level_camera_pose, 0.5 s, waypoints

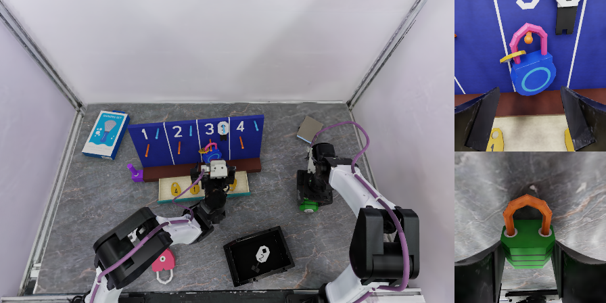R 287 854 260, 1 100 9, 100 0 -9, 58. L -43 782 365, -10 4 99, 99 5 9, 83. Camera 877, 1 88 47, 100 -1 0
R572714315501600509600500491058 L489696341490504599599505509083

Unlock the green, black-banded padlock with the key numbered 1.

R572713315501600509600500492016 L483704326498530595599514498054
